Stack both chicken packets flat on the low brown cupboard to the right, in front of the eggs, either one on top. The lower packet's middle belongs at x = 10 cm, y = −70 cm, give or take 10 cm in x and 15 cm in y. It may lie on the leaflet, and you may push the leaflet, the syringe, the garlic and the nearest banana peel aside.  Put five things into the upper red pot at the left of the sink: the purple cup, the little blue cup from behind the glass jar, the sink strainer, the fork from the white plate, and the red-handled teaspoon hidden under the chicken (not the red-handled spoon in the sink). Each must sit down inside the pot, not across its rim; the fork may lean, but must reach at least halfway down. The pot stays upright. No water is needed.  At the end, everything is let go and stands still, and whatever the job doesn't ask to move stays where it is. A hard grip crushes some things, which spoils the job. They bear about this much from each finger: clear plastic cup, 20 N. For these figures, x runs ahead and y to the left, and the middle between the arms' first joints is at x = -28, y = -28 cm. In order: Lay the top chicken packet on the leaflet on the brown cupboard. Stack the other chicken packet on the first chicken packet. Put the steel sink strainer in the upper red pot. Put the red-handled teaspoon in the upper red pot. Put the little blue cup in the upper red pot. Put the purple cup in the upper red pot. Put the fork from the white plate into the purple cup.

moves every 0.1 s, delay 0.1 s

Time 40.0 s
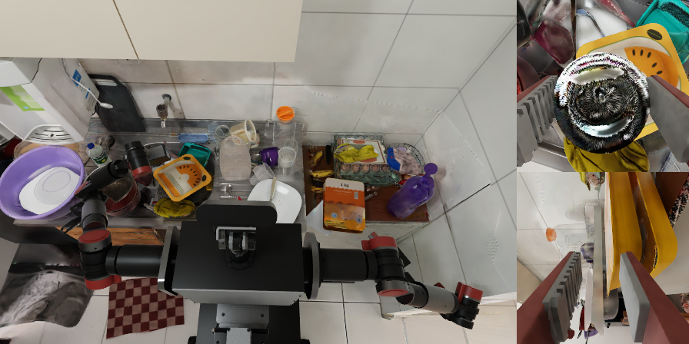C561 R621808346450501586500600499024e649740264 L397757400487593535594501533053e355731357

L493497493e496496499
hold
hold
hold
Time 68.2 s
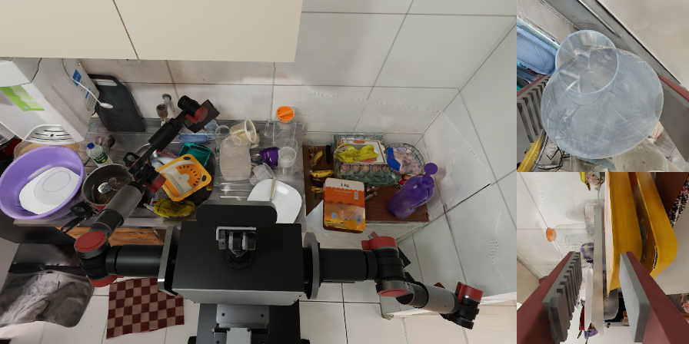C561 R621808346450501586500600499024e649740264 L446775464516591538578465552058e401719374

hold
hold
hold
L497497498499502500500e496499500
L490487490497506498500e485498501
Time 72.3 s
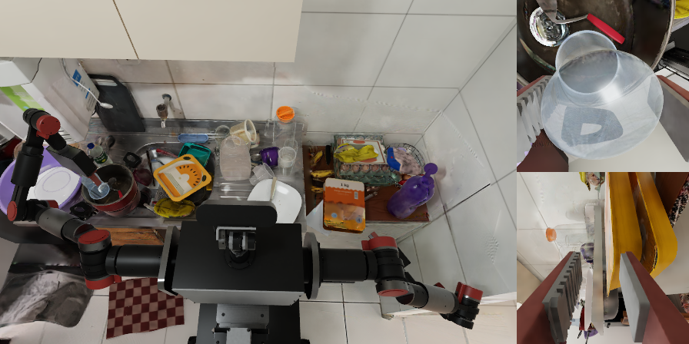C561 R621808346450501586500600499024e649740264 L349745374514597481588479457058e325710332

L499513499
L500513499
L500513499
L499513498e497500493
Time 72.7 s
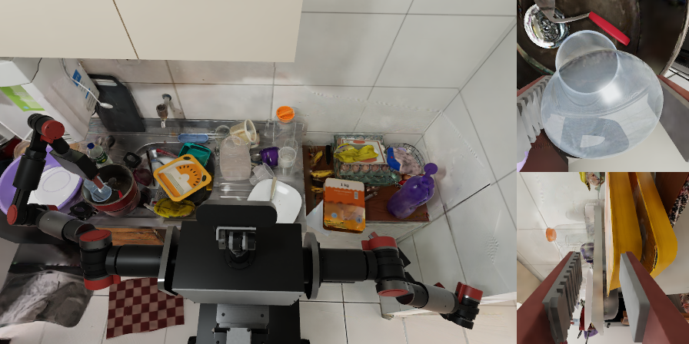C561 R621808346450501586500600499024e649740264 L349750374514597481588479458058e324712329

L499513498e497500492
L499513499
L499513499
L499513499
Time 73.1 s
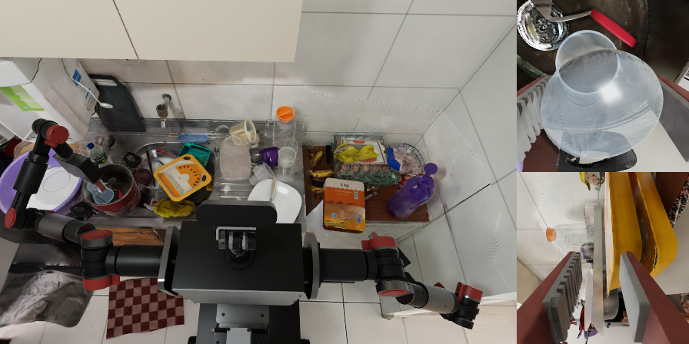C561 R621808346450501586500600499024e649740264 L349756373514597481588479458058e323713327

L499513498
L499511498
L499510499
L500509499
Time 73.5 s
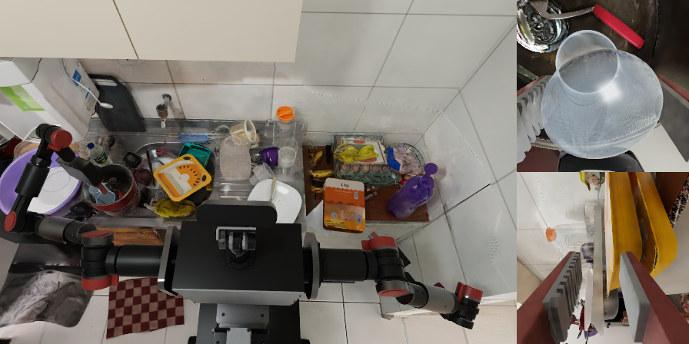C561 R621808346450501586500600499024e649740264 L349761373514597481588479458058e323714325

L500508499
L499505500500500500514
L499502500500500500512
L500500500500500500507
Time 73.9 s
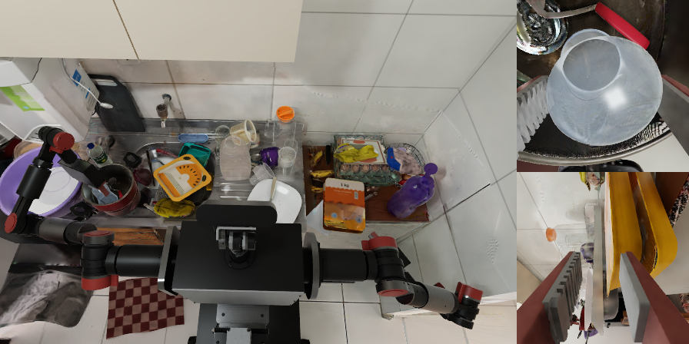C561 R621808346450501586500600499024e649740264 L349763373514597481588479458067e323715324

hold
hold
hold
L500495500
L501490501
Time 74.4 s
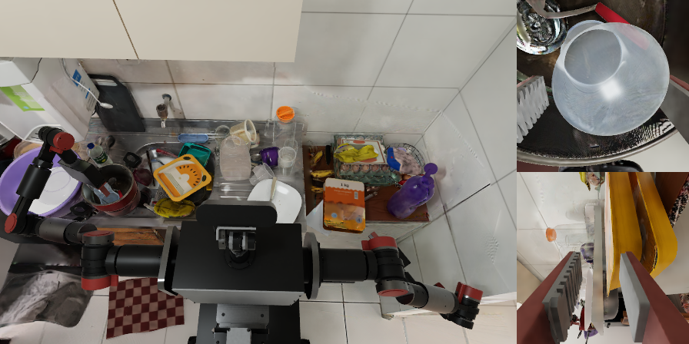C561 R621808346450501586500600499024e649740264 L348763373514597481588479457070e323715324

L501488501
L500488501
L500488501
L501487501
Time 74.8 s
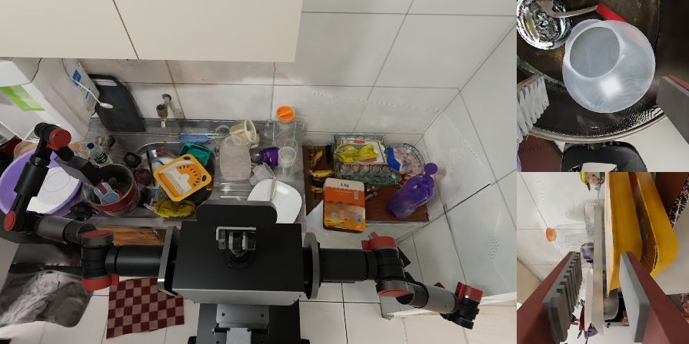C561 R621808346450501586500600499024e649740264 L348758373513597482588480458070e323713325

L501487502
L501488502
L501488501
L501488501
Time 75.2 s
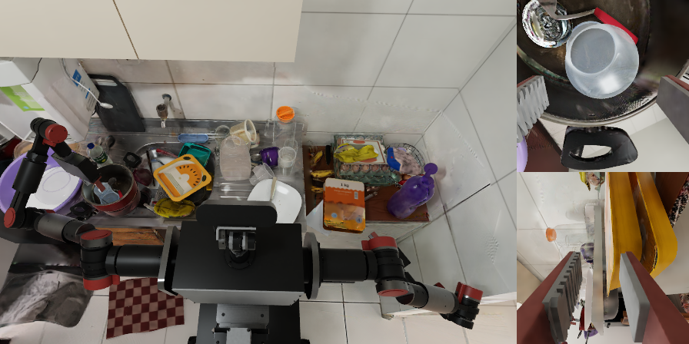C561 R621808346450501586500600499024e649740264 L348753374513597482588480458070e323712327

L500493501
hold
hold
hold
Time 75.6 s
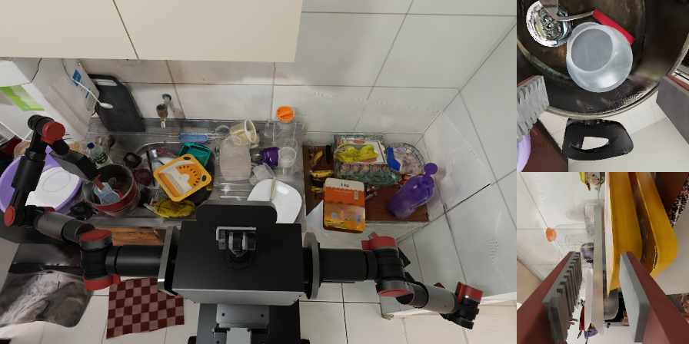C561 R621808346450501586500600499024e649740264 L348751374513597482589480458070e324711329

L504502502500501499500e501502502
L514505508501504497500e505506509
L528509517502508494500e511512517
L544512525503511492500e517517526
L559512530505514490500e524520533
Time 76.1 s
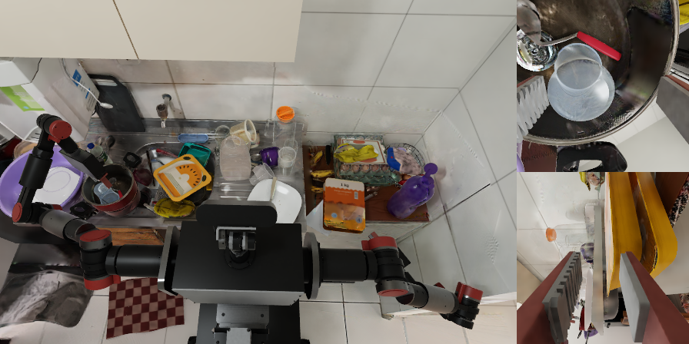C561 R621808346450501586500600499024e649740264 L357754378518597482583475450070e327714334

L572509533506517488500e531520538
L584505533507520487500e539518543
L595499530508523488500e547514545
L604492525509524488500e554509546
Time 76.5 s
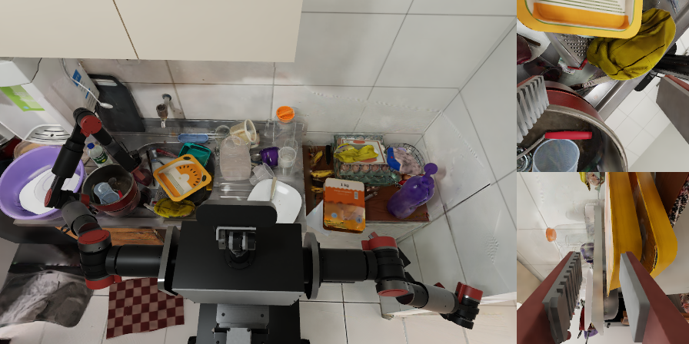C561 R621808346450501586500600499024e649740264 L389757391530594484562468428070e342722349

L609485518510525488500e560503544
L611479508511526489500e564498540
L610474498511526491500e567492535
L605471489512525492500e567487528
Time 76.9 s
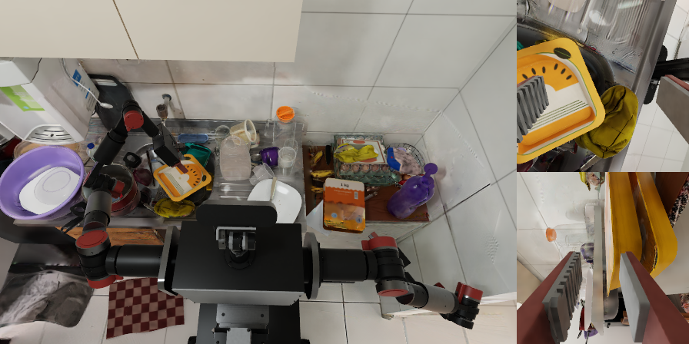C561 R621808346450501586500600499024e649740264 L435751396539590484526472408070e367723366

L596470481512524493500e564484521
L585472475511522494500e558483514
L572475473510519495500e551483509
L557479475508516496500e542485505
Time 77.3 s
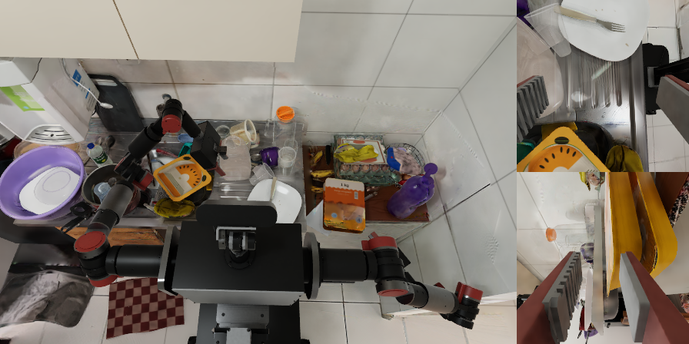C561 R621808346450501586500600499024e649740264 L473739387543589485491487401070e392717374

L541485479506512497500e531488502
L523491487504506498500e517493501
L509496495e507497500
hold
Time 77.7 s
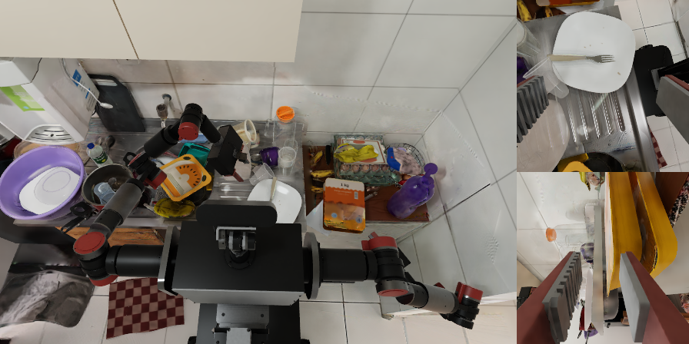C561 R621808346450501586500600499024e649740264 L488733380545588485477495403070e404713375

hold
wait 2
L503503503500499500500e502500500
L512510512499495501500e508501499
L524520523499490502500e515501498
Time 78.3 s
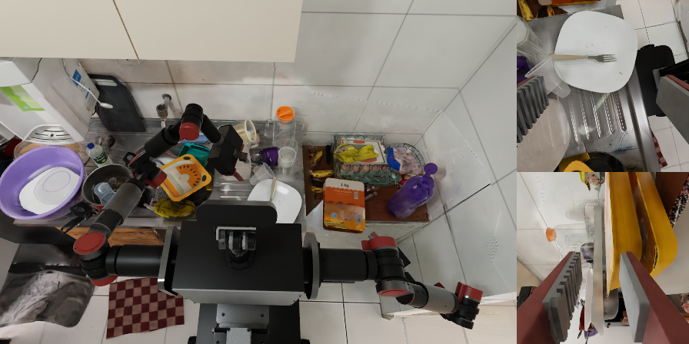C561 R621808346450501586500600499024e649740264 L489734381545588486479495402070e405713375

L532530532500486502500e521502497
L535540541502484503500e524504496
L533548547505483505500e528503494
L528551550508484506500e530503493
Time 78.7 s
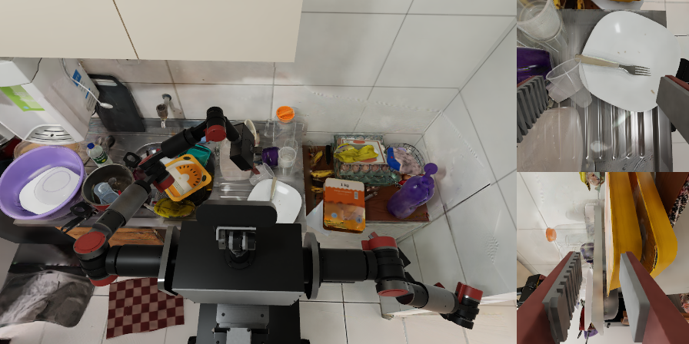C561 R621808346450501586500600499024e649740264 L502748397543590498500497400070e414713373

L521549551511485507500e530503492
L514544549513487507500e528502491
L509536543514491507500e525502491
L504528537513494506500e522501492
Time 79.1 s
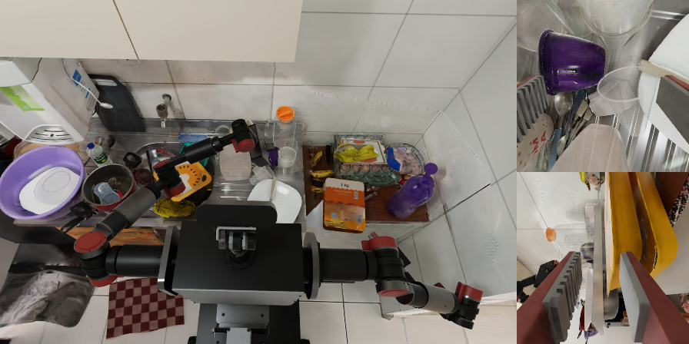C561 R621808346450501586500600499024e649740264 L510768418532592521521515403070e425714370

L503518527510496505500e517500493
L501510516506498503500e511500496
L501503506e504500498
hold
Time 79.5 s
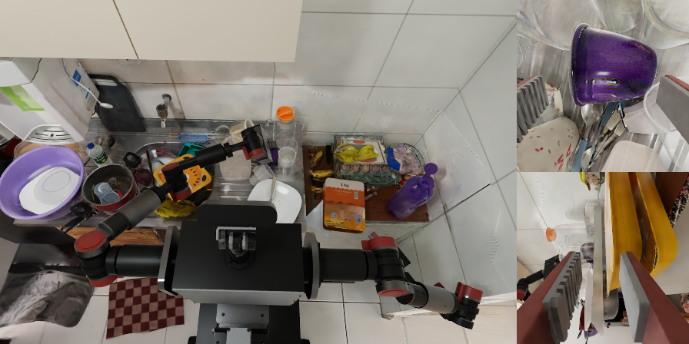C561 R621808346450501586500600499024e649740264 L511775428525591534524528407070e431714367

hold
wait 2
L501505501
L501509503
L501511504
